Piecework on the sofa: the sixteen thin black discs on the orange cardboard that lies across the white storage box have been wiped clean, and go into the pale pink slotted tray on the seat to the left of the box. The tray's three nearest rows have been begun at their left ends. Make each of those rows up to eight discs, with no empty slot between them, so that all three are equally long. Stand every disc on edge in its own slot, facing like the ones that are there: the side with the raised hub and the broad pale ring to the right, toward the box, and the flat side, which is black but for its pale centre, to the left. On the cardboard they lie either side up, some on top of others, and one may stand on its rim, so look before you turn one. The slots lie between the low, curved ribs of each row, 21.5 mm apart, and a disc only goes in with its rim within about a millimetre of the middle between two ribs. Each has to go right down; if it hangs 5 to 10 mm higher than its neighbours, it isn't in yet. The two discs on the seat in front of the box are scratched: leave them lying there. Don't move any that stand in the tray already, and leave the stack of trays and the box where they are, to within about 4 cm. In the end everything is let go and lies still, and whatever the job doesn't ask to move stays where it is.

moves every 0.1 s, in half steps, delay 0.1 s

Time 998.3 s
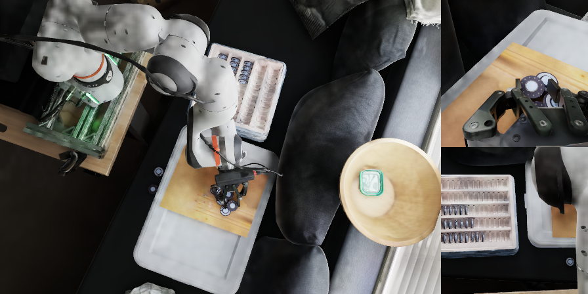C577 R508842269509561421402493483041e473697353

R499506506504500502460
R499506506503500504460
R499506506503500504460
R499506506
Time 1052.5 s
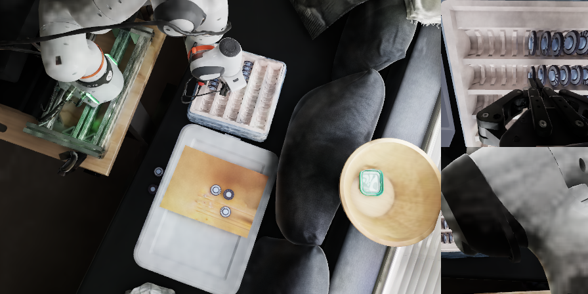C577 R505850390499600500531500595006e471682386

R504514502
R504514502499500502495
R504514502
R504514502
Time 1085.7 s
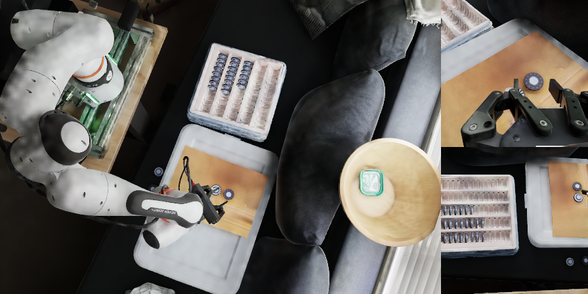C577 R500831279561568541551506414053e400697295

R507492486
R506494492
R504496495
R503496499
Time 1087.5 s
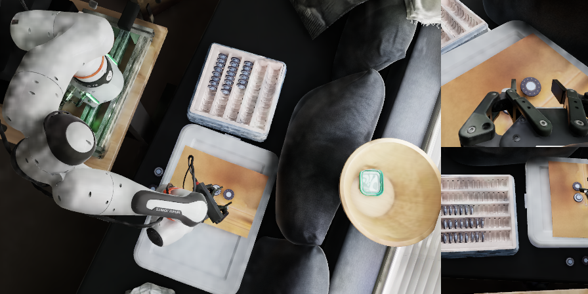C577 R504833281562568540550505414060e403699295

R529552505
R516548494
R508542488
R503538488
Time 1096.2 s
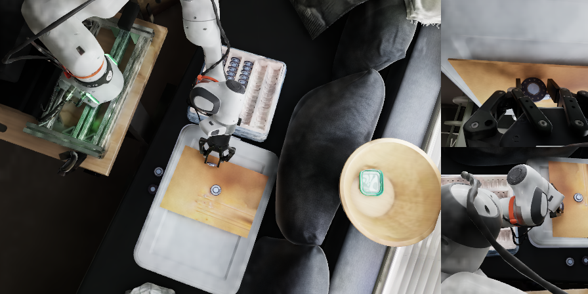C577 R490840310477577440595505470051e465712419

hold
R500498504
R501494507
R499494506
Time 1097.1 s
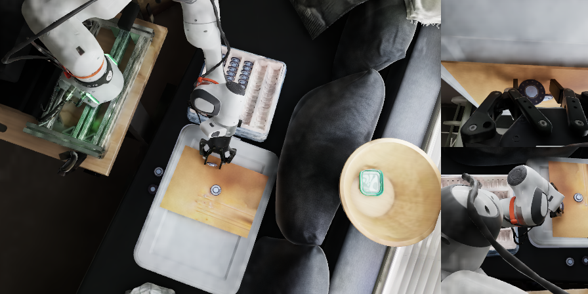C577 R490842309477576439595504470055e465713419

R495426515
R494402517
R490402517508490511500
R487410518518482518500
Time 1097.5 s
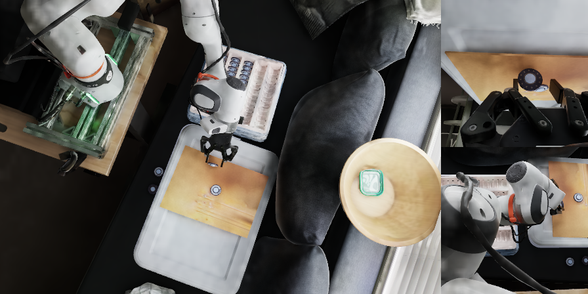C577 R492834310479576439595501470055e463708421

R482438514533466529500
R484458506544454537500
R488478501556440540500
R495492496562432541500
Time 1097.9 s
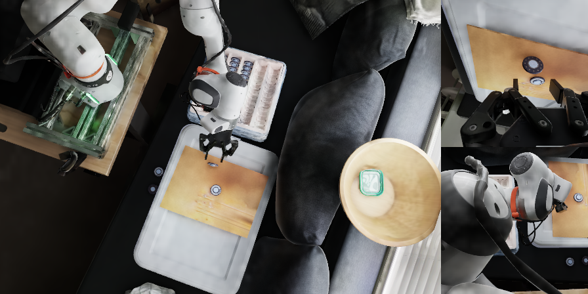C577 R491826311479580444598517487055e463695417

R499496497565428536500
R504494502563426530500
R506492505562424523500
R507492508559422520500
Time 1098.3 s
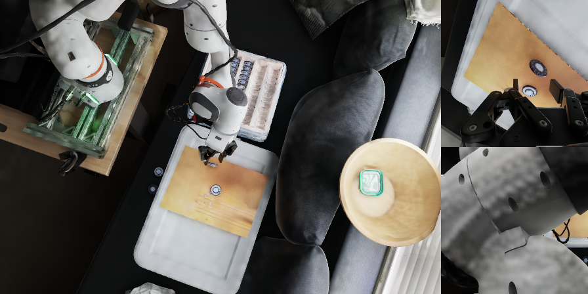C577 R490826309478590462590533527055e468680395

R506492510558422517477
R505494507558420514477
R505494504557418512480
R503496504556418509490
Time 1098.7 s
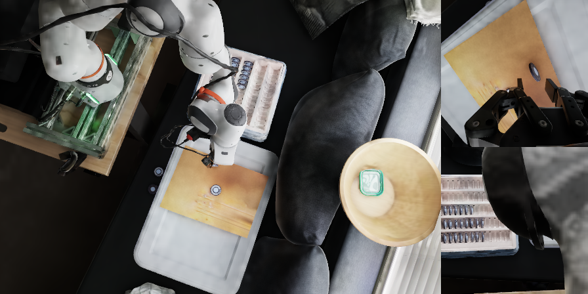C577 R492826309482596481569526567037e465669373

R499498502553422505500
R496502503549426504500
R493514505539442503500
R491526509529456505500
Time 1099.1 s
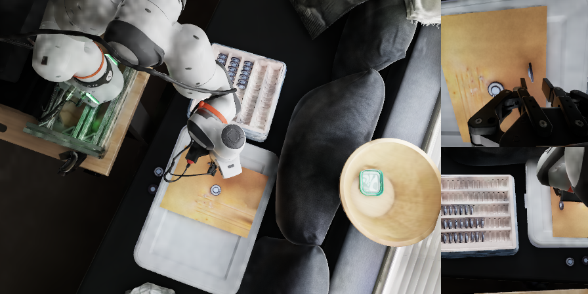C577 R493825309485599498540508591032e460665356

R488540512515474505500
R486550515508486506500
R485554513504492506500
R487556509502494505500
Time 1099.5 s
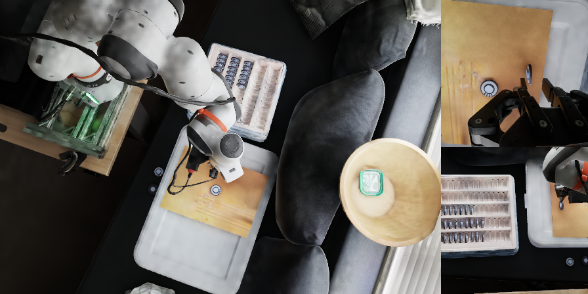C577 R492827309485599504529500596032e458665350

R488548501502496505500
R489542499
R492532498
R494526499
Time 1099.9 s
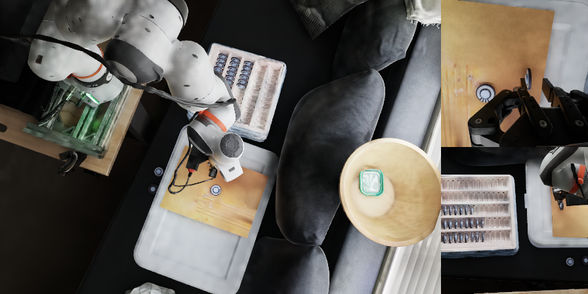C577 R491831310484599504529501596032e460668349

R494522499
R494522499
R493522501
R493520501
R496516500
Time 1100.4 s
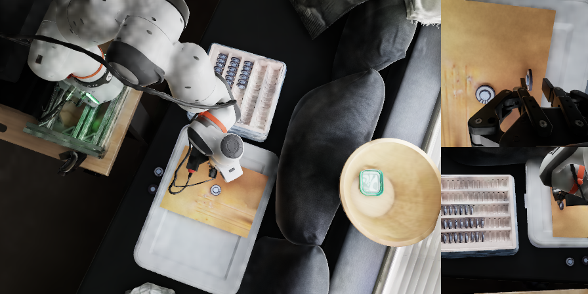C577 R491833310484599504529500596032e461670349

R498508499
hold
hold
R500494500
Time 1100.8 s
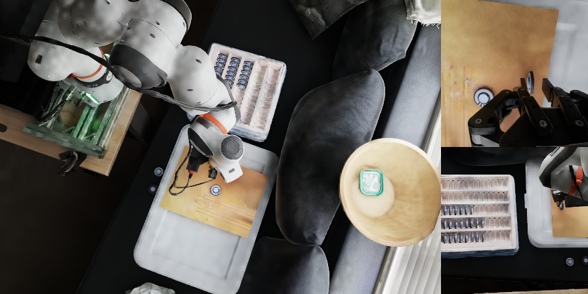C577 R490835310483598505528500596032e462671348

R499494502
R497496501
R497496501
R497496501
R497496501
R499496502
R498496504
R498496504
R498496504
R498496504
R499496502
R499496502
R497496501
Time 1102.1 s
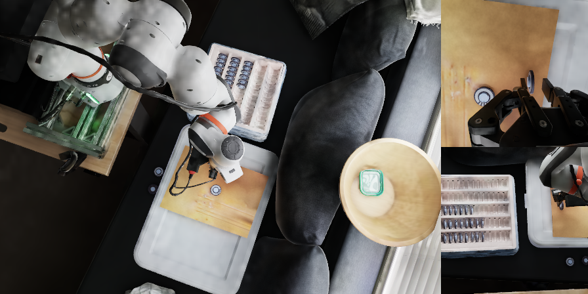C577 R491835310483598505527500596032e461671348

hold
hold
hold
hold
hold
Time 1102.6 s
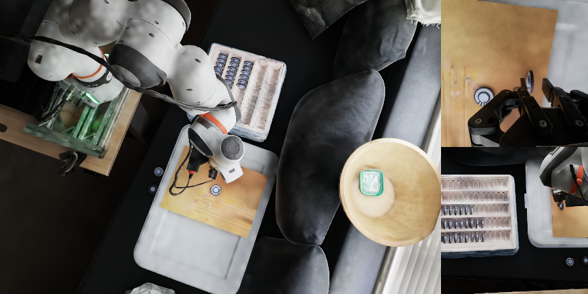C577 R491834310483598505528500596032e461671348

hold
hold
hold
R501500498498500499468
R501502498498500499468
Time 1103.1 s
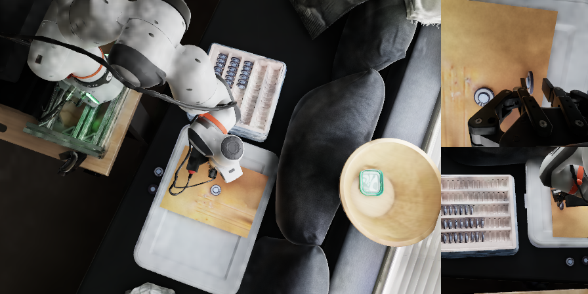C577 R490834310483598505528500596031e461671348

R501502498498500499470
R501502498498500499481
R501502498498500499491
R501502498498500499494
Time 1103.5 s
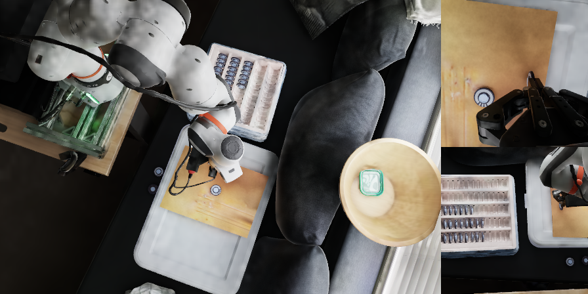C577 R490834310483598505528500596006e461671348

R501502498498500499495
R501502498500500500495
R503502499
R503502499
R503502499
R502502501
R502486501
R502472501
R503448504
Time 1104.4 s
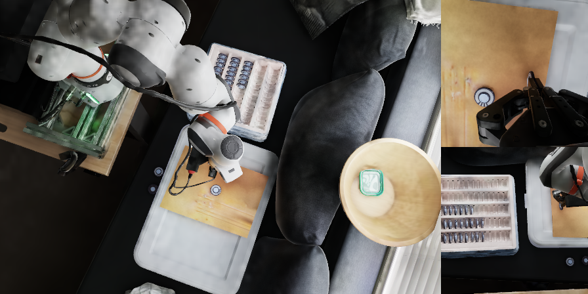C577 R490834310483598505527500596006e461670348

R501426507
R503422535500500500495
R508426562501502498495
R519454604499504497495
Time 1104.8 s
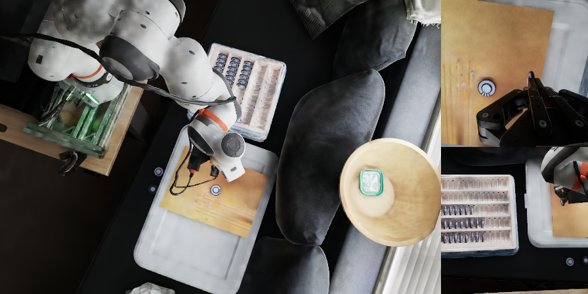C577 R493825312486599504526500597006e458665352

R527482637498506495495
R540508663497506492495
R547526675496508489495
R549534676496510489495
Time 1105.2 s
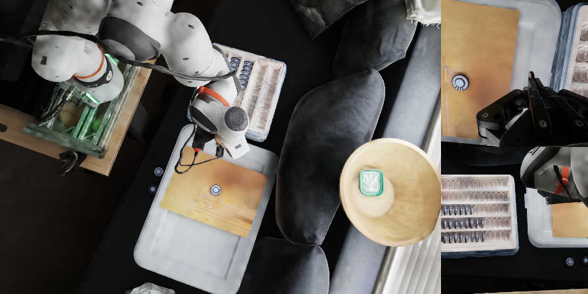C577 R500824333489599503525500597006e458661361

R550538670496510489495
R551544662496510489495
R553546658494510488495
R552550647495510491495
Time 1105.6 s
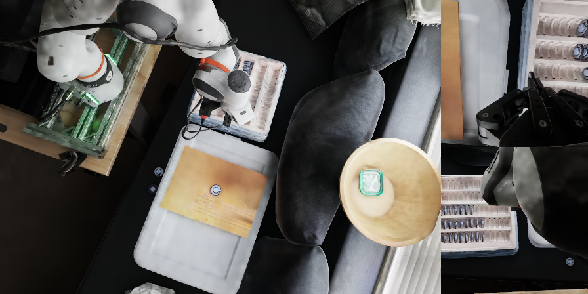C577 R506827357495600502526500597006e461663372

R553554639495510491495
R551558624498510495495
R551562611498510495495
R544564590499510497495
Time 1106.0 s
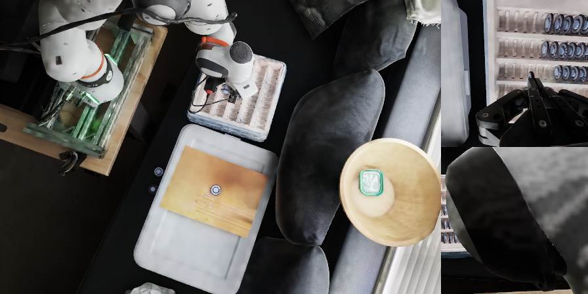C577 R513833381499600500527500596006e464669386

R540566574498508499495
R530566552500508500495
R525566536500508500495
R517560519500508500495
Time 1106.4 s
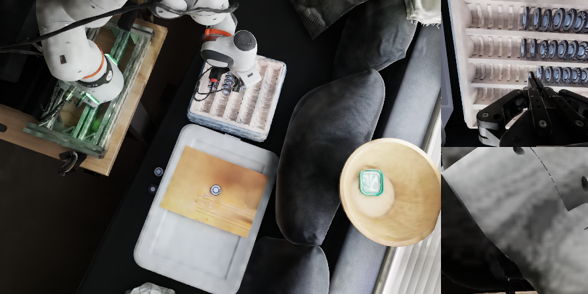C577 R517839390500600500527500596006e467675392

R514552509500508500495
R511540505500508500495
R510530507500508500495
R510522507500508500495
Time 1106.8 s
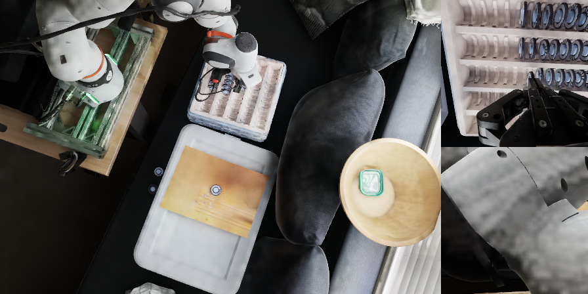C577 R518844391500600500527500596006e469680393

R508516506500508500495
R506514505500508500495
R504514506500506500495
R504514506
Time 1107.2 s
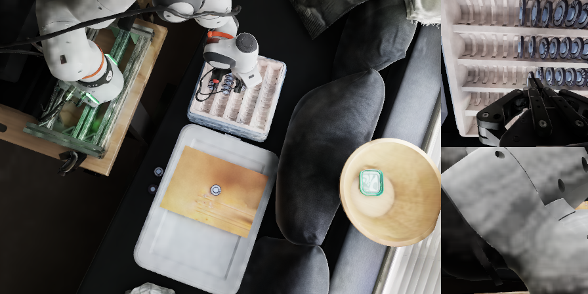C577 R518845391500600500529500596006e469681393

R502512505
R501508503
hold
hold
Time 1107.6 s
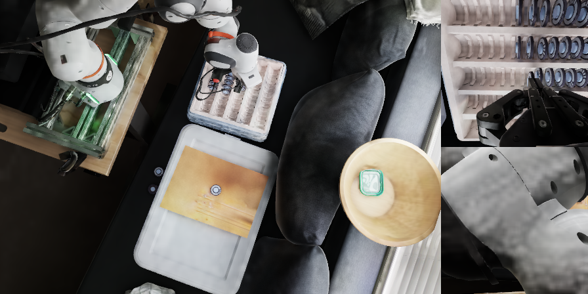C577 R518847392500600500530500595005e470682394

R501496498
R499496497
R499496497
R499496497
R499496497
R499496497
R499496497
R499496497
R498496499
R498496499
R497496501
R497496501
R497496501
R497496501
R497498501
R496498500
R496498500
R496498500
hold
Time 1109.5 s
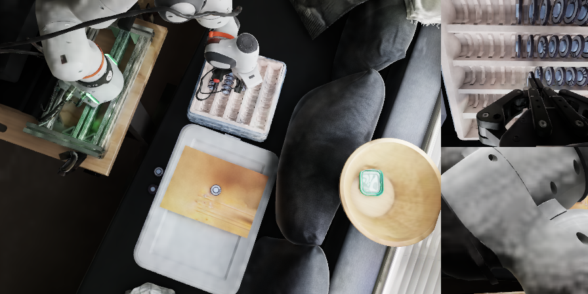C577 R519847392500600500530500595005e470682394

hold
hold
R497506501
R495512502
R495512502
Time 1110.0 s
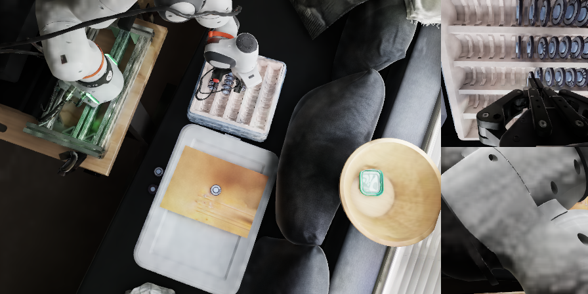C577 R518846392500600500530500595005e469682394

R496512503
R501510503
R503510504
R504510502
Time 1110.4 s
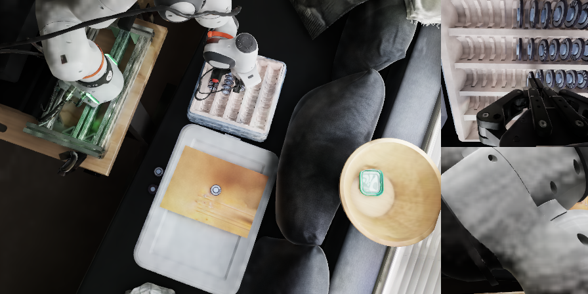C577 R518847392499600500530501595005e469682394

R504510502
R504510502
R505508503
R508506502
R508504502
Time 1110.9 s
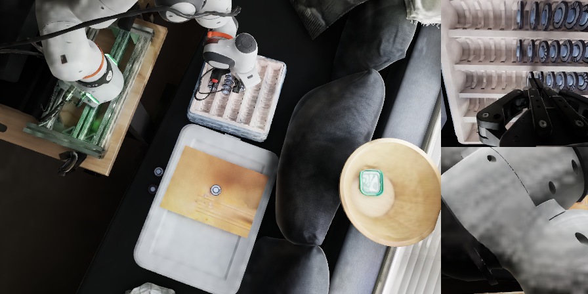C577 R517847392499600500530501595005e470683395

R506502501
R505500498
hold
hold
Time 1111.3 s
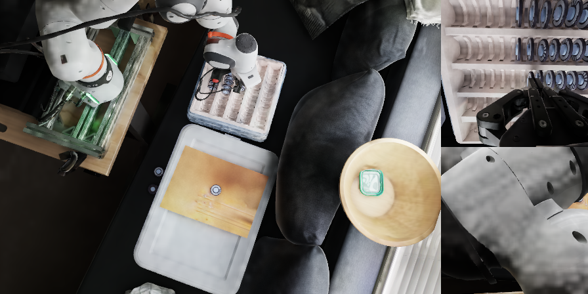C577 R518848393500600500530501595005e470683395

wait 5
R497502501
R497506501499500502495
R497510501
R497512501
R499514502
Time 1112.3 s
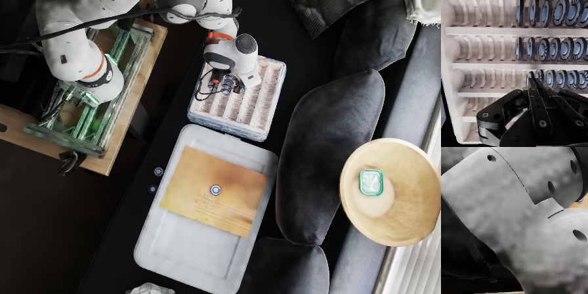C577 R518848392500600500530500595005e470684394

R500516500
R502516501
R502516501
R502516501499498502495
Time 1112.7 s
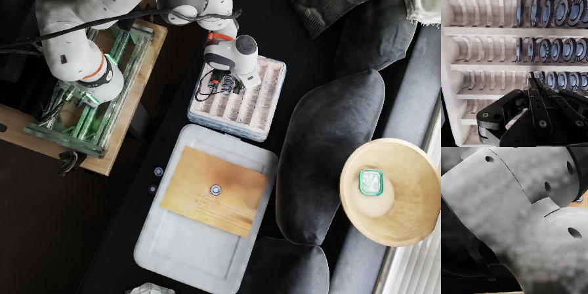C577 R518850392499600499530501595005e471685395

R501516503
R499518502
R499522502
R499518502
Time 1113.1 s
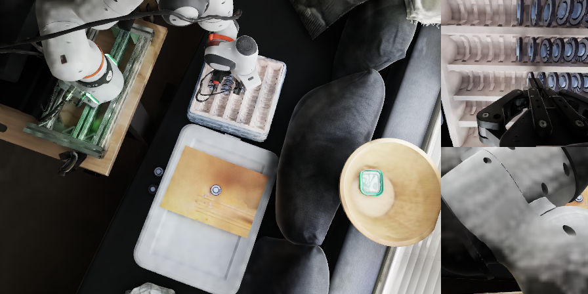C577 R518852392499600499530501595005e471687395

R500512500
R500508500
R500506500
R500506500
R500506500
R500506500
R500506500
R500506500499500502514
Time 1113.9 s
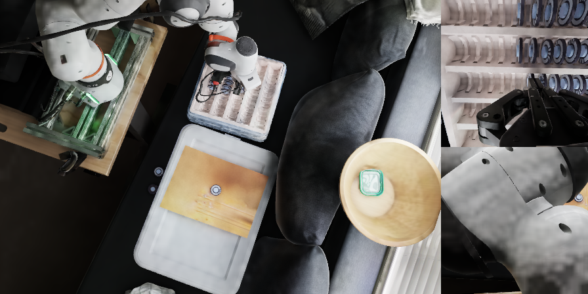C577 R518853392499600499529501596005e471688395

R500504500499500502506
R500500500499500502505
hold
hold
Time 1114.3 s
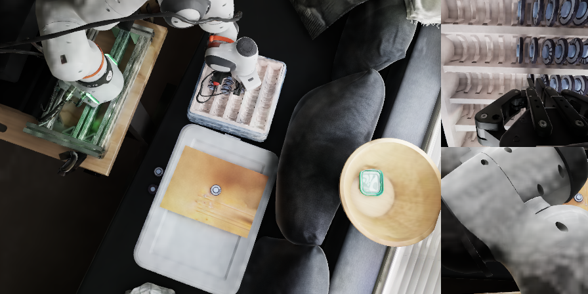C577 R518854392499600499529501596011e472689395

R498496499
R498496499
R498496499
R499496497
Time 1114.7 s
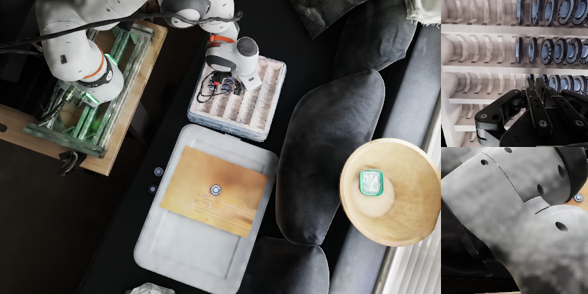C577 R518854393498600499529501596011e472689395

R499496497
R499496497
R500488500
R499480502
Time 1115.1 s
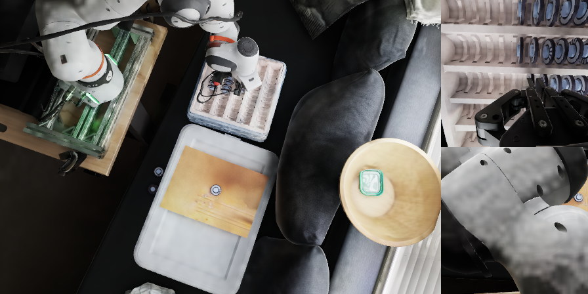C577 R518854392498600499529502596011e472689395

R498464499
R496448498
R489434477496492505500
R480424459492482507500
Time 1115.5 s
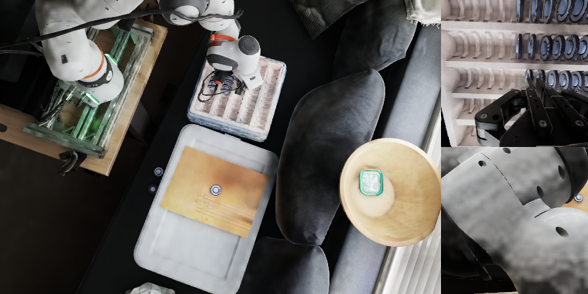C577 R520850392498600498528502596011e470686396

R467420425483464512500
R460420399479452516500
R451428370474436523540
R446434352472426526540
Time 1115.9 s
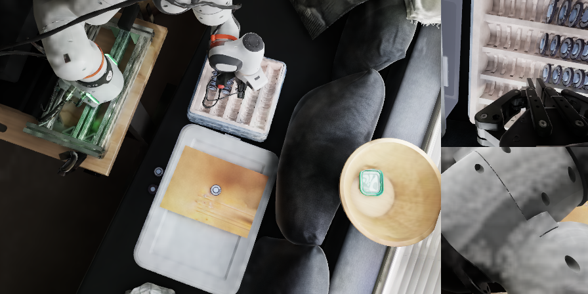C577 R518842380493599488512512598012e467679398

R445440345471422533540
R445444347474422536530
R448446353476422542520
R451448357478424545511
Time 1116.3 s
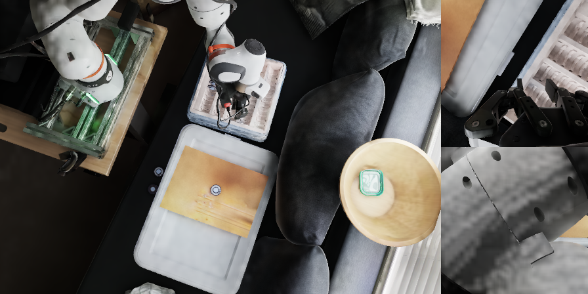C577 R512833355486593467472528592047e465675399

R454448360481428549500
R455452359482430551500
R456466359484434552500
R456480359485438555500
